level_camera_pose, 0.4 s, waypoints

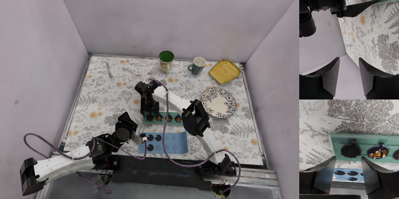R 1 904 378, -4 100 3, 100 5 -4, 53. L -118 789 315, 36 45 82, -19 89 -41, 41. Camera 937, 0 88 47, 100 0 0
R500726345496600503600505496053 L471697329536545582481589459041

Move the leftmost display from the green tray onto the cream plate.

R501728345498600502600502496053
